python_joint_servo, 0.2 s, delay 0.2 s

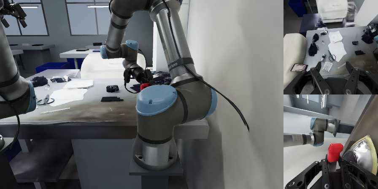R joints -65 -124 -94 -127 85 -96, 354 -316 128, -84 -47 -28, 20 21 -96, 36. L joints -53 -56 -110 -82 73 38, 392 342 429, 48 -3 -88, -7 -100 -1, 87. Camera -433 -277 412, 93 2 -37, 2 -100 -1
right.servo_j([-1.134, -2.161, -1.639, -2.213, 1.476, -1.676])
right.gripper.move(0.036)
left.servo_j([-0.918, -0.974, -1.925, -1.431, 1.281, 0.658])
left.gripper.move(0.087)

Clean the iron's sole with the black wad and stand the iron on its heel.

right.servo_j([-1.134, -2.111, -1.607, -2.295, 1.477, -1.679])
right.gripper.move(0.000)
left.servo_j([-1.266, -1.169, -1.937, -1.252, 1.402, 0.600])
